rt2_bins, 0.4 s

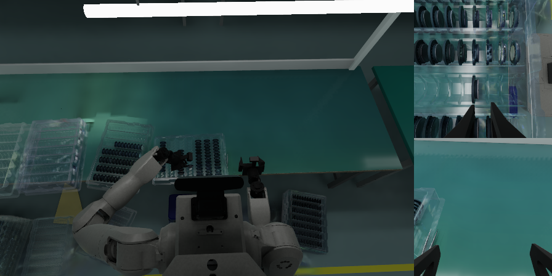R 455 -247 129, 93 1 -37, 2 -100 3, 89. L 443 108 82, 2 -54 -84, -100 -3 -1, 16. Camera -17 19 1361, 44 -2 -90, -2 -100 2

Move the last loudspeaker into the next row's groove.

0 128 128 128 128 128 128 2 135 119 118 128 128 128 205
